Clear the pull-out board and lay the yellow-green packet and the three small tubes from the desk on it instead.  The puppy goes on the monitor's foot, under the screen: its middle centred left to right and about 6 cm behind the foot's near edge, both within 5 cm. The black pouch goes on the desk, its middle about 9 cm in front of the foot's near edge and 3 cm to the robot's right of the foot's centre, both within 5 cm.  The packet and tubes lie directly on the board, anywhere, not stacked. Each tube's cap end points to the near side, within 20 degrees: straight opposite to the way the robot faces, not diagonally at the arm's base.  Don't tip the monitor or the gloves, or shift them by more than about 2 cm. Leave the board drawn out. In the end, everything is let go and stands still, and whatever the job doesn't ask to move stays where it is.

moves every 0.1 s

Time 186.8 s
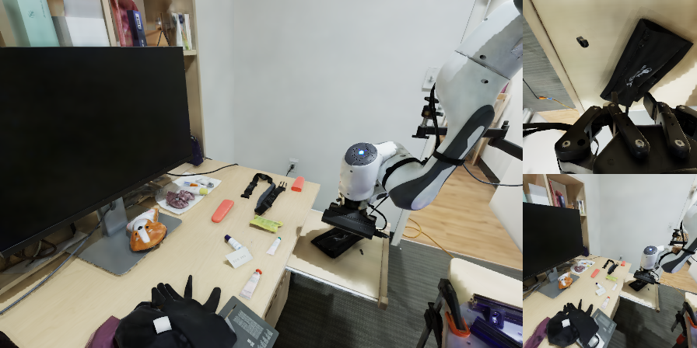C528 R580636424522591536415500552043e617482361

R522494534498513501500
R516497526498508501500
R513500522498507501500
R511501519498506500500
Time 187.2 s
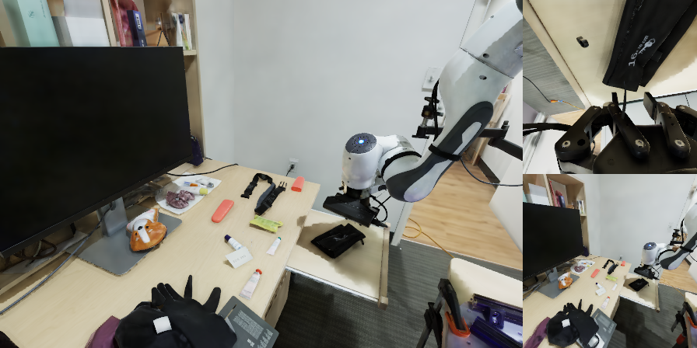C528 R586634431525591534421499562043e619483361

R510502518498506500500
R509501517498505500500
R508501515498504500500
R507501514498503500500
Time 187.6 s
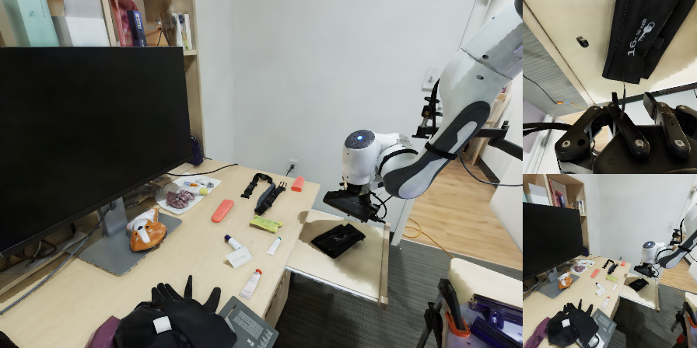C528 R589633435527591532426499567043e620484362

R507501513498503500500
R506501513498503500500
R506501512498503500500
R504502511
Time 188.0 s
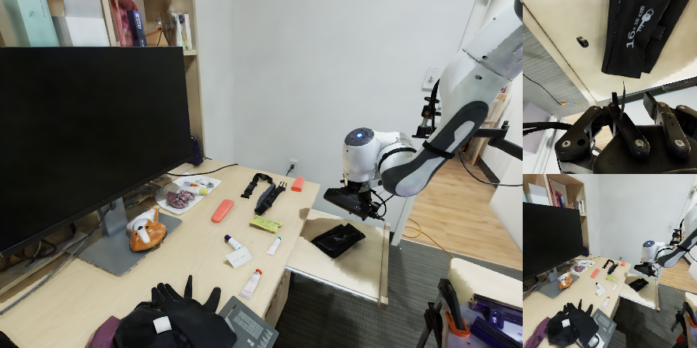C528 R590633437528591531429499570043e620485362

R503502508
R501502506
R501502505
R500501505
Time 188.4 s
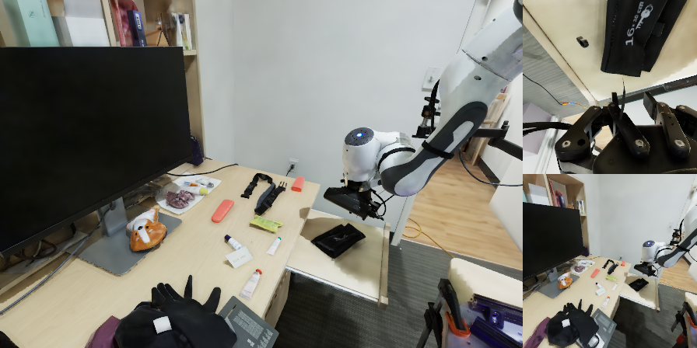C528 R591633438529591530429499571043e621485362

R500501505
R500501504
R500501503
hold
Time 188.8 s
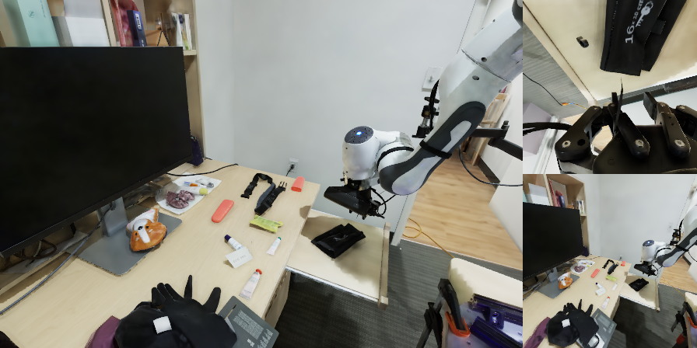C528 R591634439528591529429500570043e621486363

hold
hold
hold
hold
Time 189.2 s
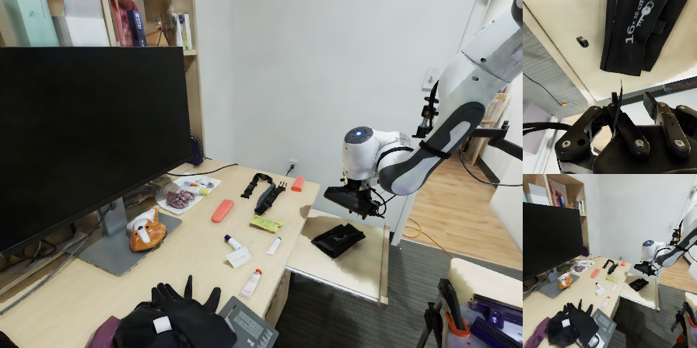C528 R591634439528591529428500570043e621486363

hold
hold
hold
hold
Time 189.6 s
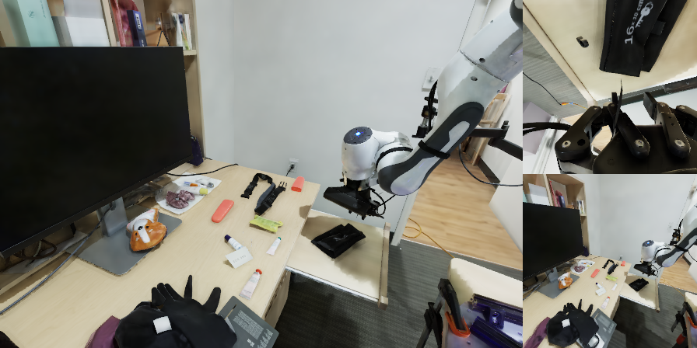C528 R591634439529591529428500570043e620486363

hold
R508511503500505500500
R516523507500509500500
R517525508500510500500
R517534509500511501500
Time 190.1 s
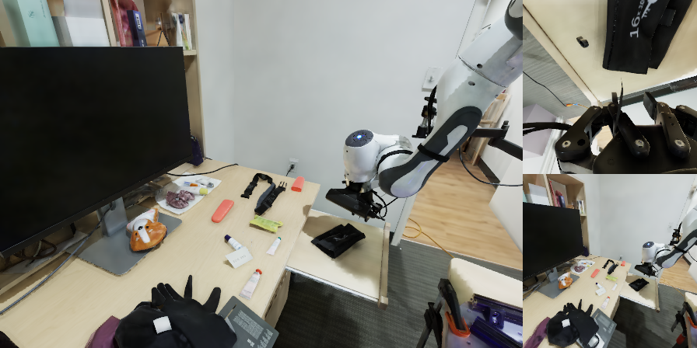C528 R595638440530591527432501574043e621489365

R516540509500512501500
R510543507501509500500
R505544505501507500500
R496532501501504499500
